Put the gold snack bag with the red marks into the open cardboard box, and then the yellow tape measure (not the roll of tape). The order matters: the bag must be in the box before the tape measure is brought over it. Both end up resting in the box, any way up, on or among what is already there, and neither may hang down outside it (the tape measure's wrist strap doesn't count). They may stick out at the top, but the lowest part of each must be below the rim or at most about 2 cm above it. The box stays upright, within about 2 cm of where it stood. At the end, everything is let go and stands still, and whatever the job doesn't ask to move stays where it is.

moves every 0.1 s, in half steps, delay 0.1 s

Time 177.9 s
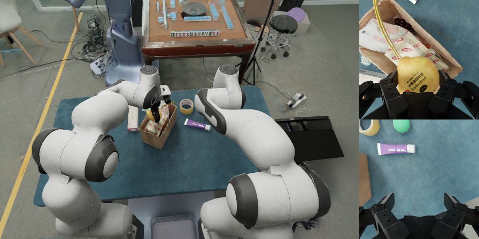C556 R546718395500600500594500465085e557621281 L470735411500600500533500406066e436626306

hold
hold
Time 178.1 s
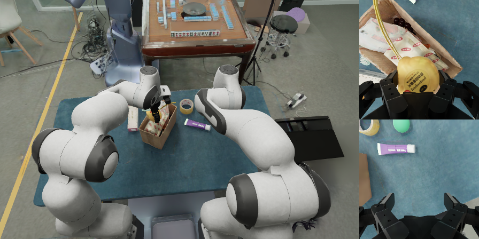C556 R546718395500600500594500465085e557621281 L470735411499600500533500406066e436626306

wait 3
L506522501
L507544500
L507558500
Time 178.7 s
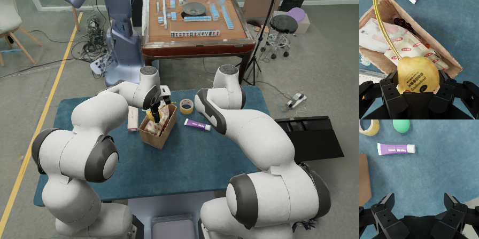C556 R546718395500600500594500465085e557621280 L470736411500600500533500406066e436626306

L508564501
L508556507
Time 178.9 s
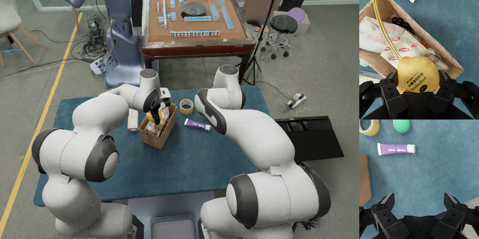C556 R546718395500600500594500465085e557621280 L470739410500600501533501405066e436626307

L507548510
L508534511
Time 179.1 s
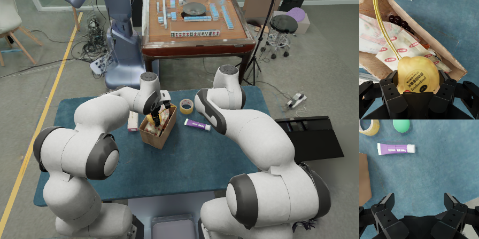C556 R546718395500600500594500465085e557621280 L470743409500600500532500405066e436626308

L508524511
L507516510500498500519
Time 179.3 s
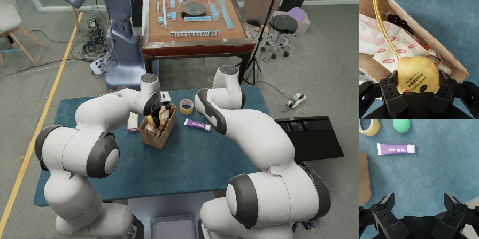C556 R546718395500600500594500465085e557621280 L470745409500600500532500405066e436627309

L507514510500498500519
L507512510500498500519
